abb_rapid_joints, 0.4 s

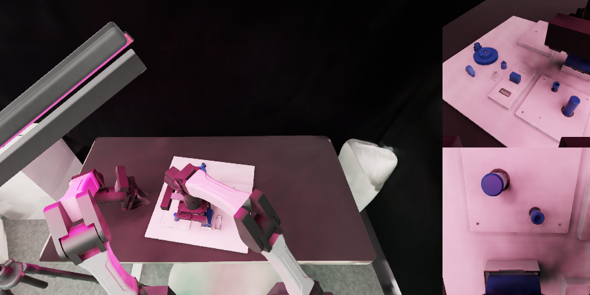R joints 50 133 118 -75 0 -30, 284 49 56, 0 -2 -100, 98 -18 0, 54. L joints 28 111 76 -65 61 101, 347 286 76, 33 -82 -48, -93 -37 0, 28. Camera -89 2 882, 65 -1 -76, -3 -100 -1
T_ROB_R: MoveAbsJ [49.9,133.1,117.8,-75.3,0.5,-29.9], vmax, fine, tool0;
T_ROB_R: g_MoveTo 54.2;
T_ROB_L: MoveAbsJ [27.7,111.3,75.9,-64.7,61.1,101.3], vmax, fine, tool0;
T_ROB_L: g_MoveTo 28.3;

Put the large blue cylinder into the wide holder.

T_ROB_R: MoveAbsJ [49.9,134.3,117.1,-74.1,0.9,-29.8], vmax, fine, tool0;
T_ROB_R: g_MoveTo 13.9;
T_ROB_L: g_MoveTo 28.6;
